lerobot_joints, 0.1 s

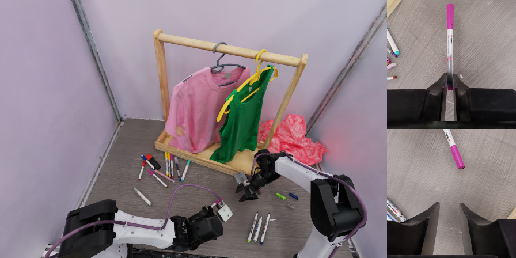R joints 15 105 69 -59 -49 -99, 268 -119 73, -26 72 -65, 93 37 3, 32. L joints -75 83 37 -4 -37 -4, 176 33 64, 70 -33 -63, -66 -63 -41, 9. Camera -104 59 864, 68 4 -73, 7 -100 1
{"right_j1.pos": 14.9, "right_j2.pos": 104.6, "right_j3.pos": 68.8, "right_j4.pos": -59.1, "right_j5.pos": -49.4, "right_j6.pos": -99.1, "right_grip.pos": 35, "left_j1.pos": -75.4, "left_j2.pos": 83.4, "left_j3.pos": 36.9, "left_j4.pos": -4.4, "left_j5.pos": -36.7, "left_j6.pos": -4.1, "left_grip.pos": 10}

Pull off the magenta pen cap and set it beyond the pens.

{"right_j1.pos": 18.0, "right_j2.pos": 105.5, "right_j3.pos": 71.4, "right_j4.pos": -64.3, "right_j5.pos": -49.1, "right_j6.pos": -101.5, "right_grip.pos": 36, "left_j1.pos": -79.4, "left_j2.pos": 83.2, "left_j3.pos": 39.0, "left_j4.pos": -4.7, "left_j5.pos": -41.2, "left_j6.pos": -3.4, "left_grip.pos": 0}
